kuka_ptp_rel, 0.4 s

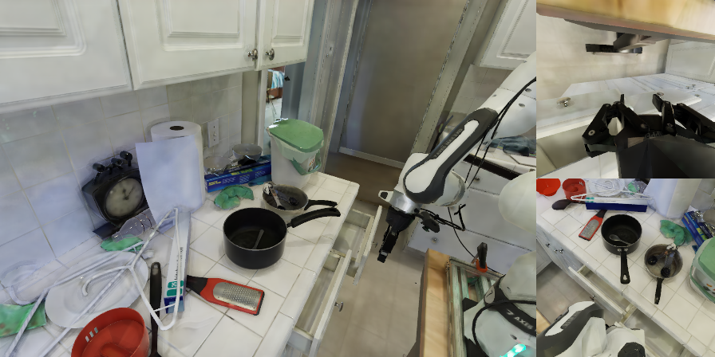R joints -99 28 45 -159 -16 164 -37, 258 -172 -32, 5 35 -94, 0 94 35, 62. Camera 315 551 585, 40 -76 -51, -86 -50 7

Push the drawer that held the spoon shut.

PTP_REL {A1 6.56, A2 4.01, A3 -7.24, A4 1.45, A5 -1.59, A6 4.13, A7 0.27}
GRIP(61.9)
